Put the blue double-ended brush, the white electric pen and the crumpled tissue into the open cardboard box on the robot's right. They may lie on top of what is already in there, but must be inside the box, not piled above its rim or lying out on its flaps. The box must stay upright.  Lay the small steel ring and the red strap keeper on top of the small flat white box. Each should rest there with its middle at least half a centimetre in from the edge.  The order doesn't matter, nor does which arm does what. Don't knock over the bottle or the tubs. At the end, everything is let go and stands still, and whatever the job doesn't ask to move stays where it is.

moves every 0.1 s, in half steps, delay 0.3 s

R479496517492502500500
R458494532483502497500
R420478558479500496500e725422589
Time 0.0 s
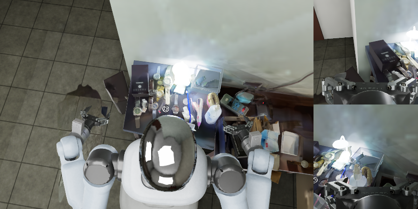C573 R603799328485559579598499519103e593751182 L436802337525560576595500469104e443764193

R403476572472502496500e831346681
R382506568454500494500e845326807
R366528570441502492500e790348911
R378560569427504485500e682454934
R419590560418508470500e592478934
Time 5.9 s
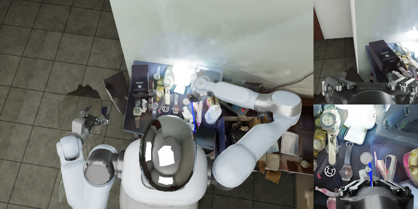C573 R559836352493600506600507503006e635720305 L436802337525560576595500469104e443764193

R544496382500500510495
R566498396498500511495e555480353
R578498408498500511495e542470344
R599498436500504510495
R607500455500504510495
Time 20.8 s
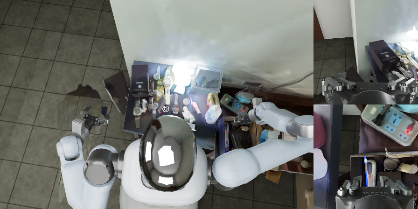C573 R628863333476597501597524496042e648715282 L436802337525560576595500469104e443764193

R409426438503484497500
R398434444505482497500
R386448455505482497523
R374458465507482496523
R366476475505482497516
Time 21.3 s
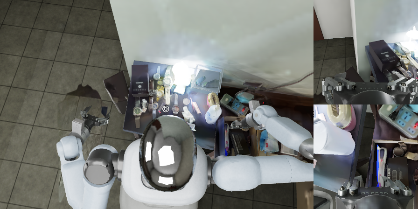C573 R613840318482598501598518508042e653704262 L436802337525560576595500469104e443764193

R368490483503482495505e469444664
R377496510503480493500e448460689
R385500525501482494500
R398504557503482493500
R407506571503482493500
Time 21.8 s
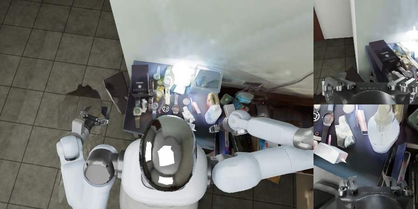C573 R583835315488599505597511523064e647697280 L436802337525560576595500469104e443764193

R423520588504484491500
R432534592504484491500e424542594
R449556587504486491500e432558574
R461570578505488493500
R480566549501494496500
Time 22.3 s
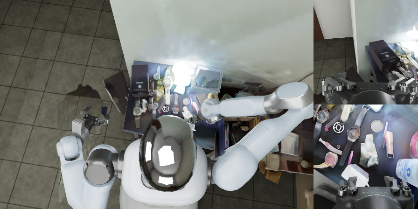C573 R561837331493600506593504537064e630698312 L436802337525560576595500469104e443764193

R492554528
R500530510
R499510504
hold
hold
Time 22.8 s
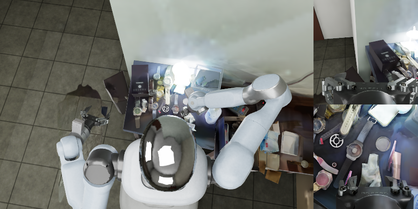C573 R554852344497600507590500543064e617710325 L436802337525560576595500469104e443764193

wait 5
R501524504
R502546508502502500500
R503552505
R504548501
R504538501
R504532501
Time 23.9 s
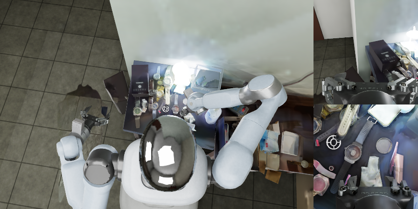C573 R554859346496600509591500542064e615714326 L436802337525560576595500469104e443764193

R504520501e502520498
R504512499e505514495
R504504501498502500460
R504500501500502500460
R502500500500502500460
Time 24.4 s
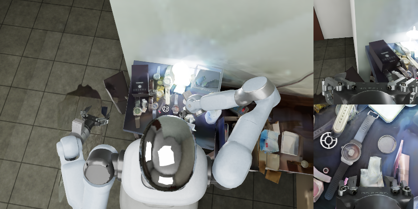C573 R553865346496600508591500542064e612720327 L436802337525560576595500469104e443764193

R501498496500500500460
R501498496500500500460
R503500497500500500460
R504480501
R505458503
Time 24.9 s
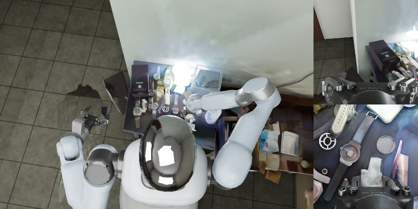C573 R554865347496600508591500542050e613719326 L436802337525560576595500469104e443764193

R503432503
R500418502
R498410500
R498406498
R498424498
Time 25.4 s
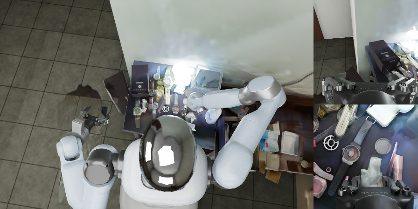C573 R554853347497600509591499542050e616713325 L436802337525560576595500469104e443764193

R498442498
R501472496
R502488498
R503498495
R503498497
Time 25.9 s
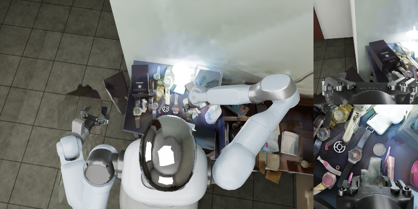C573 R554838348497600509591499542050e621702321 L436802337525560576595500469104e443764193

R504498499
R503498497
hold
hold
hold
hold
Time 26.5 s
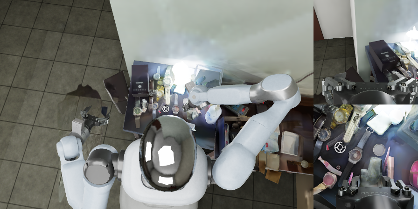C573 R554837347497600509591500542050e622701320 L436802337525560576595500469104e443764193

R511498475496504499490
R520494449494508499490
R538492418491512498490
R550490397489512498490
R561492393487514499490
R571496399487516499490
R584498417487516499490
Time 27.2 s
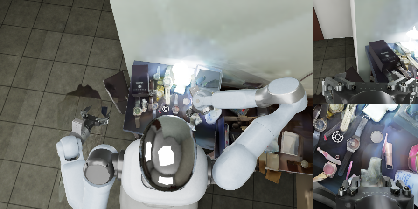C573 R562835333499600503594500535050e629700313 L436802337525560576595500469104e443764193

R595498427487516499490
R605500455487516499490
R612500476487516497490
R622508509491518496490
R623514523491518496490
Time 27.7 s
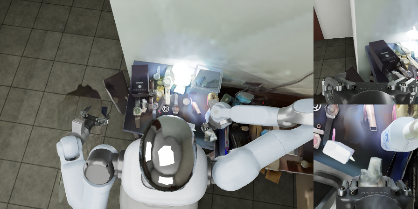C573 R584834311499599490598503521050e643698293 L436802337525560576595500469104e443764193

R620530536491518496490
R614544545489518496490e465468575
R613560552488516492490e451486607
R609568559490516492490
R585580545491514494490
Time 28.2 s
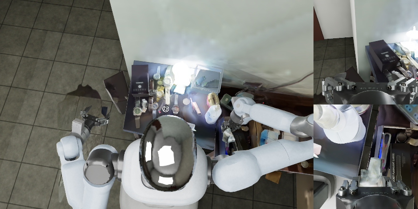C573 R611840315497598479600504505049e646697286 L436802337525560576595500469104e443764193

R570586538492510493490e447560589
R539592529495504497490e445568579
R527596521
R512596508
R502590510
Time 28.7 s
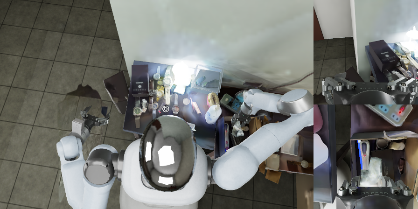C573 R628860327498596473600501495049e634705308 L436802337525560576595500469104e443764193

R500576508e456566532
R503564505e457556528
R509550502
R508544498
R500524502502500500514
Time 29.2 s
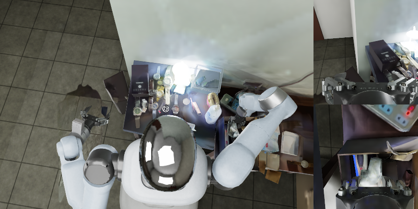C573 R629881328498596472600501494049e625722317 L436802337525560576595500469104e443764193

R497508505502500500512
R497502505500500500509e490500508
R497502503e490500508
R499500504
R499500504
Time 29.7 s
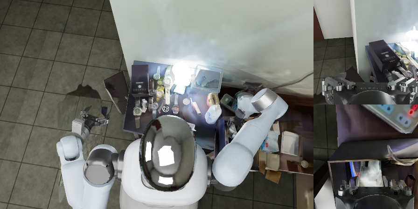C573 R630886328499596472600500494059e621729318 L436802337525560576595500469104e443764193

hold
hold
hold
hold
hold
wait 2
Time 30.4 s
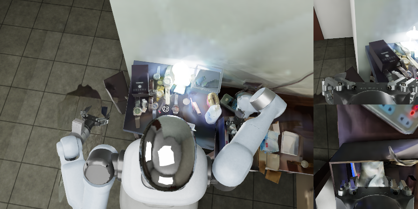C573 R629886328499596472600500494059e621727319 L436802337525560576595500469104e443764193

R501474506500500500507
R501448514500500500507
R505418505500500500505
R505402485
R497390468e527384482
R486386462e520380477
R463392459502502502500
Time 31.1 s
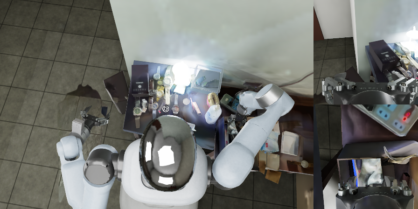C573 R631871330499596473600499494065e624714318 L436802337525560576595500469104e443764193

R443402453506506501500
R415416447509506502500
R403426447509504502500e504420462
R389442450507504503500e498442474
R386452455508504500500
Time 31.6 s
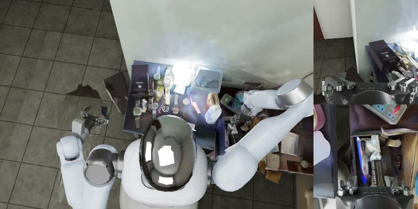C573 R622846321500597478600498492065e630688310 L436802337525560576595500469104e443764193

R376468465508504500460
R369482473507502503460
R371492491509502502469e500536520
R373498498508504500487e503556524
R373500519509504502500
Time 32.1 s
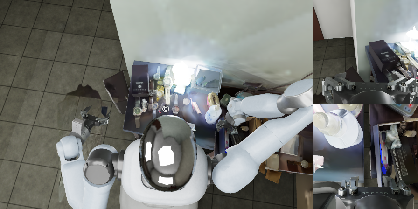C573 R594835313500599487599498486037e628680308 L436802337525560576595500469104e443764193

R378500532508502500500
R387500547508504500500e473566547
R391502554508504500500e481580535
R392508558510506500500
R390510558510504500500
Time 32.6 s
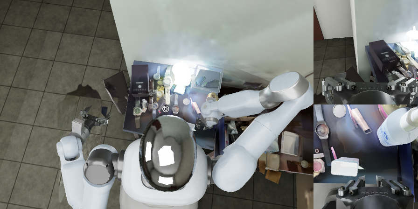C573 R565835320501600495598498483025e621691318 L436802337525560576595500469104e443764193

R395530553510504500500e449594539
R400548548510506500500e444604534
R411566533508506500500
R425576530508506500500
R457568519506502499500e472598496
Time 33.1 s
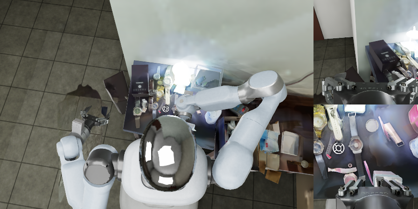C573 R541839333502600504598499478025e612709328 L436802337525560576595500469104e443764193

R481556514e503592477
R498532502
R501508504
R501498504
R503498503
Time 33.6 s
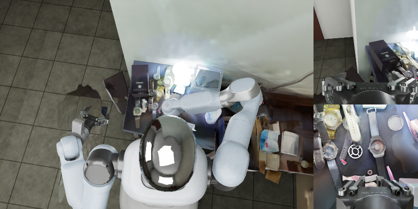C573 R528856337503600508597499476025e602731330 L436802337525560576595500469104e443764193

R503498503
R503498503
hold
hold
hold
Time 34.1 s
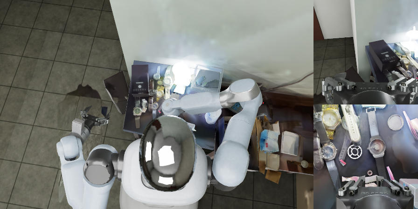C573 R528856338503600508597499475025e602732330 L436802337525560576595500469104e443764193

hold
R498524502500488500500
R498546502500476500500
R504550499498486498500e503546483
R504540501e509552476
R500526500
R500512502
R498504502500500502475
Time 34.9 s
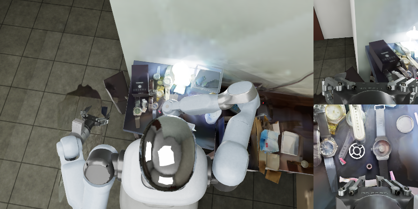C573 R528864339502600508599499486025e601737328 L436802337525560576595500469104e443764193

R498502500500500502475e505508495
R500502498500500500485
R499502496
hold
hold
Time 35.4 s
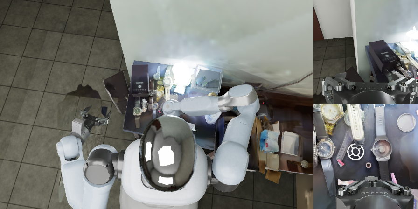C573 R528865339502600508599500485000e602740326 L436802337525560576595500469104e443764193

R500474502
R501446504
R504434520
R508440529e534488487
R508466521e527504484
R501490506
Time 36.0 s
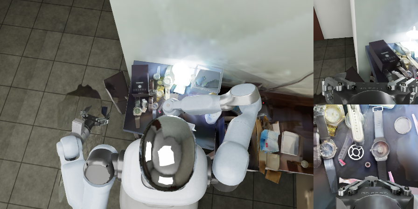C573 R528857340502600508599499486000e604738326 L436802337525560576595500469104e443764193

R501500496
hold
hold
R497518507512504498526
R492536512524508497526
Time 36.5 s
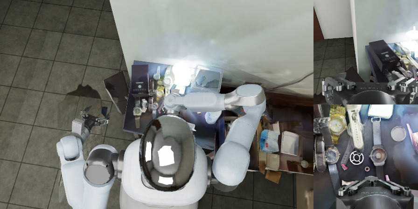C573 R529853343502600508599500485000e607737325 L436802337525560576595500469104e443764193

R490546500520506496521
R492544500514504497507
R495538507508502498500
R501536506e494528489
R504524507e498522490
R500514502
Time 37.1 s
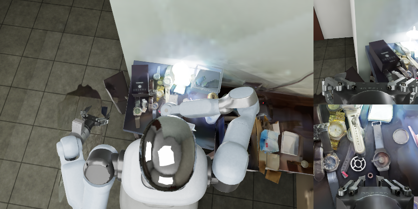C573 R528861346505597523598500480025e603743325 L436802337525560576595500469104e443764193

R501506504
R498502502
hold
hold
hold
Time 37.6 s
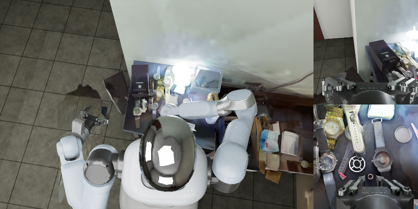C573 R528865347505597523598500480026e602746323 L436802337525560576595500469104e443764193

R500502502500500500474
R500502502500500500474
R498502500500500500484
R500502498500500500487
R500500498500500500487
R500500498500500500487
R500474502
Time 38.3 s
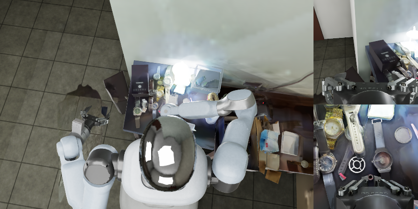C573 R528865347505597524598500480014e603745324 L436802337525560576595500469104e443764193

R501446506
R507434521
R509438531
R508462521
R502484508e509500496
R503498495e507506494
hold
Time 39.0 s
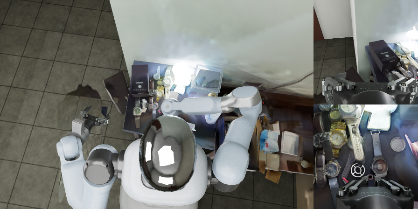C573 R529853352505597524598500480014e605741325 L436802337525560576595500469104e443764193

R502498502
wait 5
R511496524
R520494547
R536492582
R544492601500504500490
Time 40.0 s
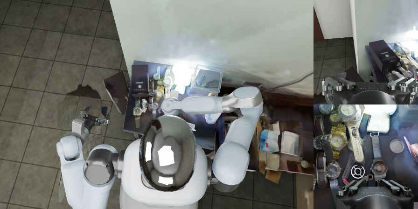C573 R530853352505597523598500481014e607739324 L436802337525560576595500469104e443764193

R551490614502508500490
R551490614502508500490e505500497
R547498605e499510496
R545506597
R531526567
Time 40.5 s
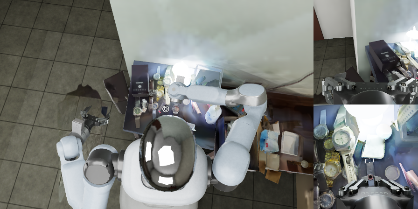C573 R539850375505597523598500479014e608736325 L436802337525560576595500469104e443764193

R516540546
R507546521
R508548510
R505536505e487528495
R503526503e491524494
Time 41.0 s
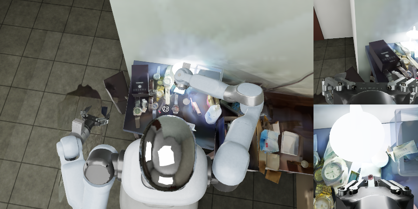C573 R546856391505597524597500477014e606739325 L436802337525560576595500469104e443764193

R498514500500502500514
R496506501500500500505
R494502501
R496502501
R496502499
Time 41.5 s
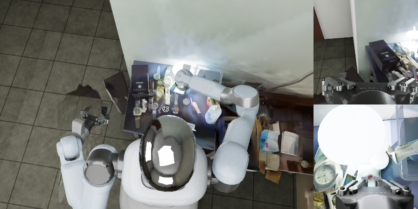C573 R547861392506597523597499477020e603743325 L436802337525560576595500469104e443764193

R496502499
R496500499
hold
hold
hold
R497480497
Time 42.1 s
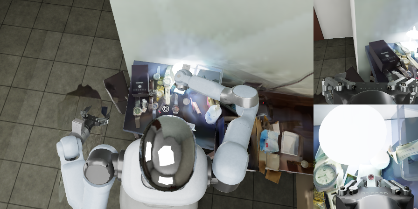C573 R547861392506597523597499477019e604742325 L436802337525560576595500469104e443764193

R494460491
R495442485
R494436481
R475454460500486502500
R460474445500470502500e524500487
R446496419498456500505e519512484
R435504405498452500505
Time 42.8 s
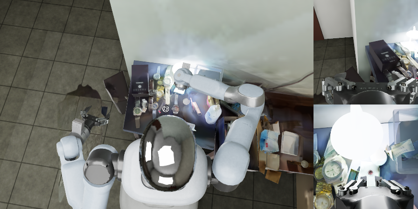C573 R544849388505597525598500480019e608739324 L436802337525560576595500469104e443764193

R429506398498448500500
R431508398498448500500
R434508402498448498500
R433508404498446498500e485506505
R442508420498454500500e483504508
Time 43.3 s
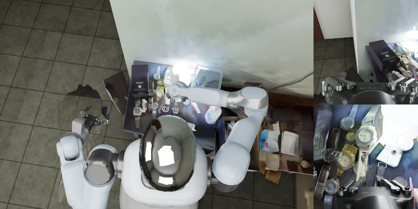C573 R528849366494597524597500523023e610739323 L436802337525560576595500469104e443764193

R454514430498462500500
R471526459500478500500
R482534483
R499524494e482498510
R503510497e488488511
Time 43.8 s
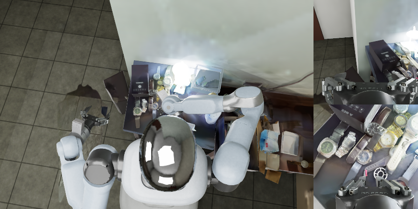C573 R513852348486597520582500557023e606740324 L436802337525560576595500469104e443764193

R505500503
hold
R503502497
R503502497
hold
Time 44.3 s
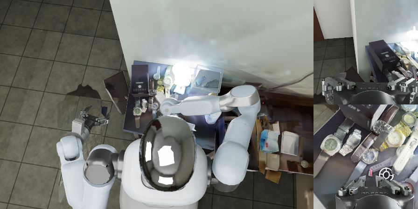C573 R513855348486597521582500557023e603740326 L436802337525560576595500469104e443764193

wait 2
R499524504
R496546509
R498548509
R500538508
R499522506e481500508
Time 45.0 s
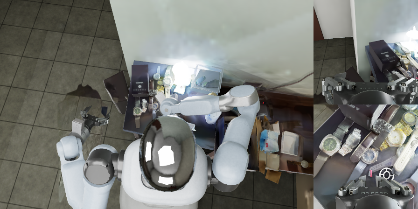C573 R512858348486597520582500557023e603741326 L436802337525560576595500469104e443764193

R500514502e484494510
R500504502500500498477
R500502502500500498477
R500500502500500500486
R502500502500500500492
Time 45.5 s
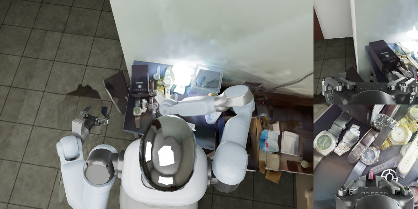C573 R512865349486597520582500557015e599743327 L436802337525560576595500469104e443764193

R502500500500500500492
R502500502500500500492
R502472502
R505444503
R505434513
R512440520
R509466514
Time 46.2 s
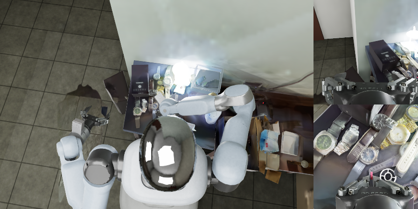C573 R513860350487597520582500557009e600741327 L436802337525560576595500469104e443764193

R501486506
R497498497
hold
hold
hold
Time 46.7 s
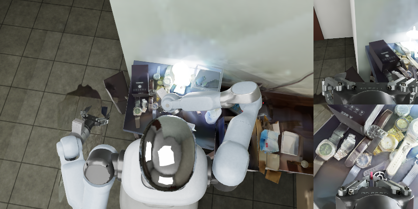C573 R514853353486597520582500557009e604735328 L436802337525560576595500469104e443764193

R516498517500506500492
R534496536500510500492
R563492566500518500492
R579490583502524500492
R587490592502526500492e531468491
R584490588500526500492e523470495
R584496588502526498492
